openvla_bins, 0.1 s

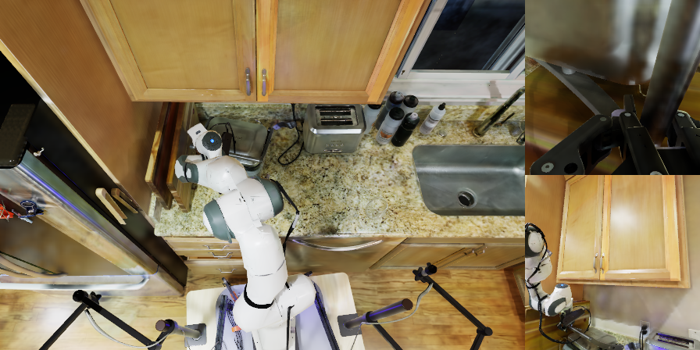R -277 -114 1497, -30 1 95, -18 98 -7, 20. Camera 1438, 0 -47 -88

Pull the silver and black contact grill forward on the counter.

131 121 119 130 128 121 1
